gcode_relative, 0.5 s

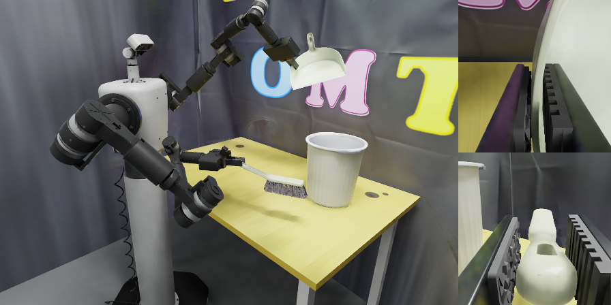R 441 -135 218, 96 -29 7, -29 -96 2, 22. L 653 193 547, 64 40 -66, 65 -74 17, 6. Camera 504 -1153 627, -10 93 -34, 99 10 0

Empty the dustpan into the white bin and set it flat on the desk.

T1 G91 G1 X0.0 Y0.0 Z0.0 A0.0 B0.0 C0.0 S0.0
T2 G91 G1 X-3.1 Y8.2 Z-78.3 A-5.4 B5.7 C11.3 S0.0
